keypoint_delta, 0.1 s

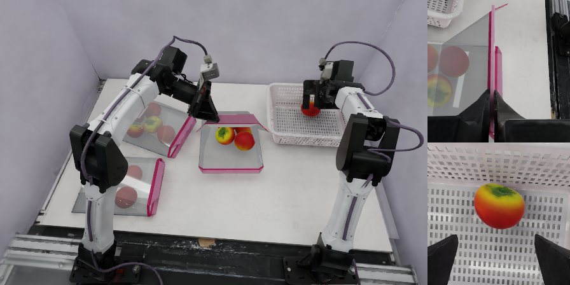R 369 738 680, 0 73 68, 100 1 -1, 89. L -6 596 507, 90 41 -16, -1 -33 -94, 3. Camera 838, -2 82 57, 100 3 0

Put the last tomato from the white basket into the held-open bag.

R502535521505497505496496505 L500500500500502505500499496
